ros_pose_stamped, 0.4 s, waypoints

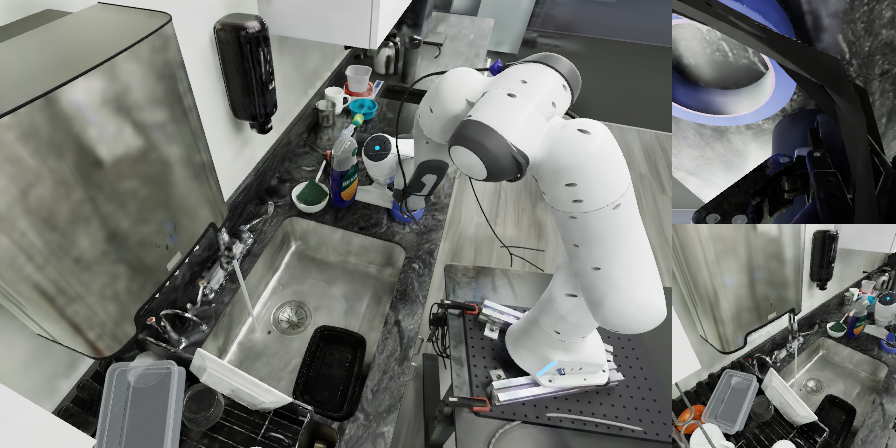R 380 -489 48, -14 -57 -81, 97 -23 0, 15. Camera 422 471 867, 9 -68 -73, -99 -14 0
pose: {position: {x: 0.3800, y: -0.4892, z: 0.0480}, orientation: {x: 0.747, y: 0.589, z: -0.242, w: 0.191}}
gripper: {position: 0.0152}

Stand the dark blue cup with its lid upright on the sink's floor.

pose: {position: {x: 0.3783, y: -0.4762, z: 0.1099}, orientation: {x: 0.747, y: 0.589, z: -0.243, w: 0.190}}
gripper: {position: 0.0000}
